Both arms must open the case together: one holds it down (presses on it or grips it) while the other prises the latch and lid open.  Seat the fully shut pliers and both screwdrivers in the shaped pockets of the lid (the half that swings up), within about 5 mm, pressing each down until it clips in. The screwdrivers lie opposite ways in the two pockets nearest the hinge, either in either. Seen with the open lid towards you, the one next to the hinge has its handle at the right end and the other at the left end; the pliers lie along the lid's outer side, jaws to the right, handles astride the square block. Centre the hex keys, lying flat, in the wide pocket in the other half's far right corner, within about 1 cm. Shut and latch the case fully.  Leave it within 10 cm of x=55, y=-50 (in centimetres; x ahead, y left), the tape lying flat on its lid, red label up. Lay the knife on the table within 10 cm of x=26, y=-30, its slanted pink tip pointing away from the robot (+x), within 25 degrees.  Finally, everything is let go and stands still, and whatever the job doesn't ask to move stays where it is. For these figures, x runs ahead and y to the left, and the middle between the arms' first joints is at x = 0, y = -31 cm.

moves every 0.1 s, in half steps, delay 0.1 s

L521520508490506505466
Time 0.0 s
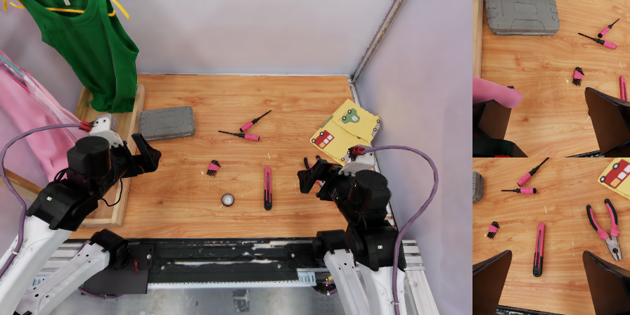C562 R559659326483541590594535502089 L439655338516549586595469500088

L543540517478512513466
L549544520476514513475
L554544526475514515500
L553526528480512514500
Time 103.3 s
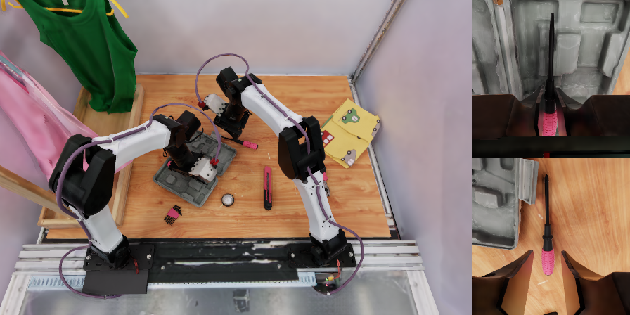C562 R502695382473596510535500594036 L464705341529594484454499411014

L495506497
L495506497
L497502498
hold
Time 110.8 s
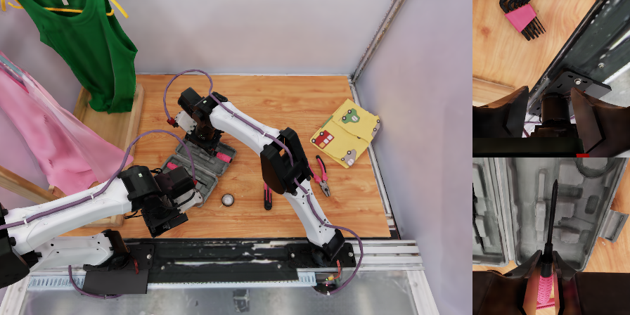C562 R479695363475596510542501591014 L446690296501600502549501413054

R432468450510516511490 L503498502
R443468459508514510490 L503498502
R447476461508512510490
R455480470506514509490
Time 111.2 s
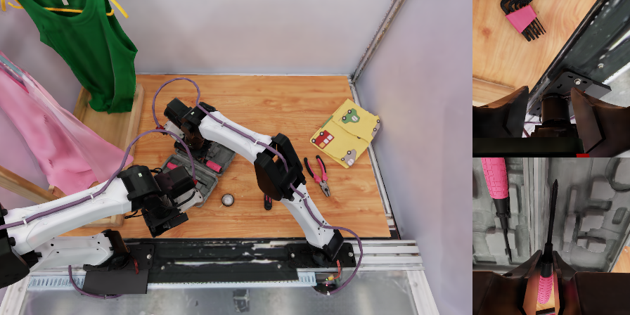C562 R471695355475596512545500589014 L447690296501600502549501413054

R461486476506514509490
R464488478506512506490
R470490480506510506490
R478496487504508505490
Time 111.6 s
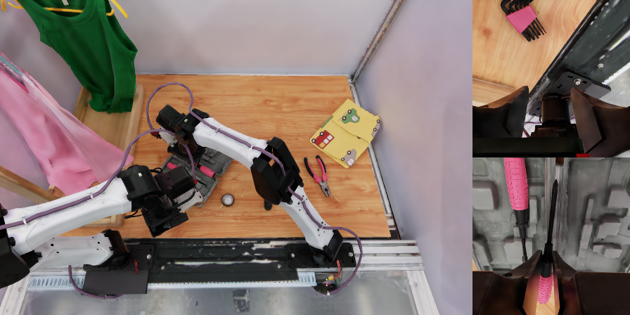C562 R466696352473595515548500588014 L447690296501600502549501413054

R485502493504506505490
R491504499503506502490
R491504499505506503490
R490504501505506503490
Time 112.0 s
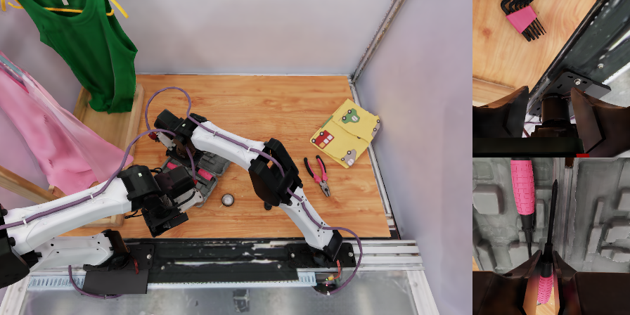C562 R465698350473595515549500587014 L447690296501600502549501413054

R489508498504504505490
R489500498502504504490
R487492499504504505490
R487484499504504505490
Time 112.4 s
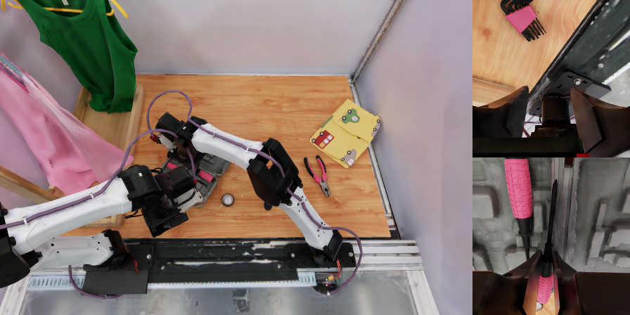C562 R465701350474595515550500587014 L447690296501600502549501413054

R488486497504504505490
R489486498
R490486497
R492486498
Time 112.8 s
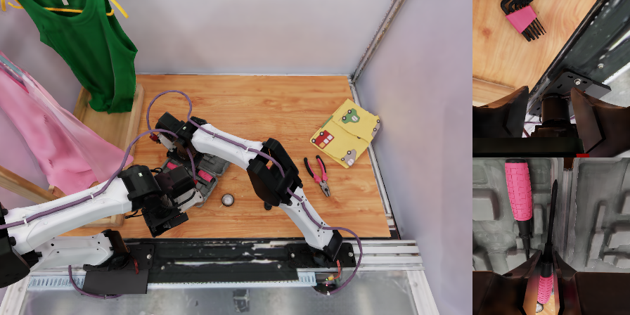C562 R465701351473595516550500587014 L447690296501600502549501413054

R492486498
R496486500
R499486502
R498486503
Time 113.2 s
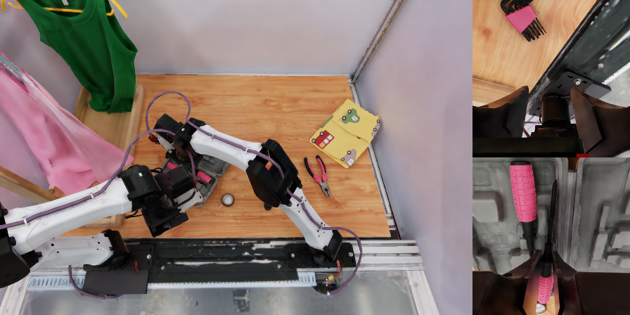C562 R464701350473595517551499586014 L447690296501600502549501413054

R498488503
R498488503
R499488502
R499488502
R499490502
R499494502
hold
